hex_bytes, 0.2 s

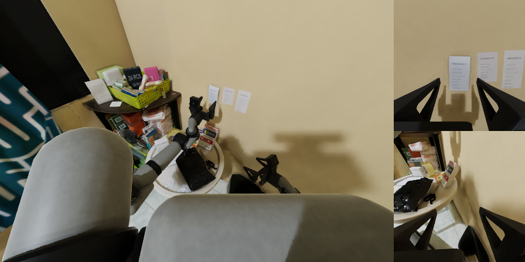R 271 557 313, -51 31 80, 84 0 54, 89. L 55 342 542, 51 -34 79, 84 -1 -55, 76. Base. Camera 663, 0 72 70, 100 0 0

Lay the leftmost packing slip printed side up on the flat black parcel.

80080080080080080002D80E8148117F680580224E800800800
